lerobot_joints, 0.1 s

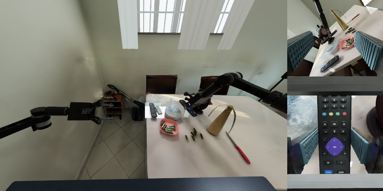R joints 3 37 -72 90 68 6, 678 -385 103, 40 12 -91, 25 -97 -2, 49. L joints 16 12 -96 6 -64 -34, 485 170 248, 10 -99 -13, -74 1 -67, 65. Torso joints 189. Base. Camera 101 0 623, 82 -2 -57, -2 -100 1
{"right_j1.pos": 3.3, "right_j2.pos": 37.3, "right_j3.pos": -72.4, "right_j4.pos": 89.8, "right_j5.pos": 68.2, "right_j6.pos": 5.9, "right_grip.pos": 58, "left_j1.pos": 16.2, "left_j2.pos": 12.3, "left_j3.pos": -96.0, "left_j4.pos": 6.1, "left_j5.pos": -64.0, "left_j6.pos": -33.9, "left_grip.pos": 77, "t1.pos": 189.0, "forward.pos": 0.0, "left.pos": 0.0, "turn_left.pos": 0.0}

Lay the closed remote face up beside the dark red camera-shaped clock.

{"right_j1.pos": 3.5, "right_j2.pos": 36.8, "right_j3.pos": -72.4, "right_j4.pos": 89.4, "right_j5.pos": 68.7, "right_j6.pos": 5.2, "right_grip.pos": 46, "left_j1.pos": 16.2, "left_j2.pos": 12.3, "left_j3.pos": -96.0, "left_j4.pos": 6.1, "left_j5.pos": -64.0, "left_j6.pos": -33.9, "left_grip.pos": 78, "t1.pos": 189.0, "forward.pos": 0.0, "left.pos": 0.0, "turn_left.pos": 0.0}
